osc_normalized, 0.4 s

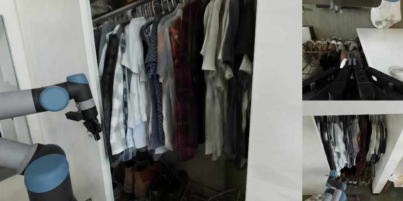R 236 78 214, 19 1 -98, -3 100 0, 1. Camera -138 -540 494, 79 59 -18, 59 -81 -6

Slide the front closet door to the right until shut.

[0.039, 0.280, 0.134, 0.006, -0.263, 0.002, 1.00]
